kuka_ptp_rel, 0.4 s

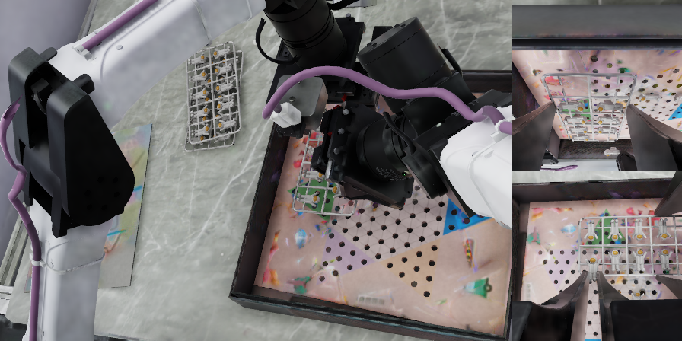R joints 39 102 58 -3 -40 -32, 270 30 83, 1 83 -56, 100 -3 -2, 10. L joints -31 138 122 -76 1 -27, 362 66 53, -2 -1 -100, -7 -100 1, 76. Camera 2 -200 718, 36 44 -82, 21 -90 -39

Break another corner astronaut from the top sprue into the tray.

R: PTP_REL {A1 -5.87, A2 3.47, A3 -3.00, A4 5.69, A5 -2.80, A6 -4.37}
R: GRIP(0.0)
L: PTP_REL {A1 -0.02, A2 0.41, A3 0.75, A4 -0.46, A5 0.08, A6 0.01}
L: GRIP(36.1)
